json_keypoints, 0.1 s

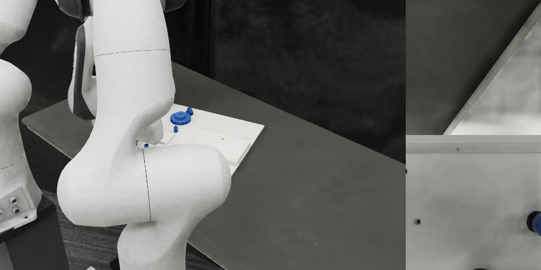R 313 180 50, 1 0 -100, 29 -96 0, 15. L 498 322 20, -36 -39 -85, 73 -68 1, 0. Camera -382 -705 840, 62 55 -57, 66 -75 0
{"right": {"points": [311.8, 179.6, 169.8, 307.9, 196.6, 49.8, 317.8, 163.4, 49.8]}, "left": {"points": [540.7, 369.5, 121.2, 505.0, 315.3, 19.8, 490.4, 329.0, 19.6]}}

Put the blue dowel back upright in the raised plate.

{"right": {"points": [317.6, 176.0, 206.4, 315.0, 185.4, 86.3, 320.8, 166.2, 86.4]}, "left": {"points": [540.6, 368.9, 103.6, 504.8, 315.5, 1.7, 490.2, 329.2, 1.7]}}
